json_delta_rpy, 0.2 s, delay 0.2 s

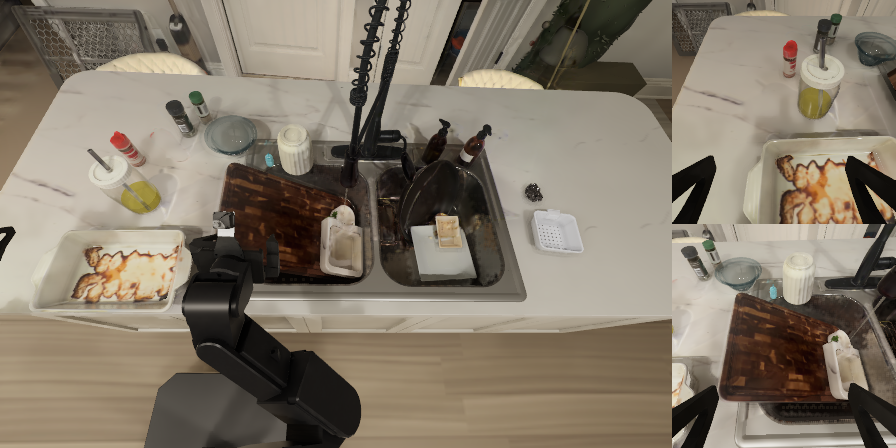R 561 -243 271, 82 0 -58, 0 -100 0, 99. L 561 251 273, 82 0 -57, 0 -100 0, 99. Base. Camera 347 -400 792, 44 -3 -90, 1 -100 4

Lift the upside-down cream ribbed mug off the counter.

{"base": {"forward": 9.6, "left": 0.8, "turn_left": 0.0}}
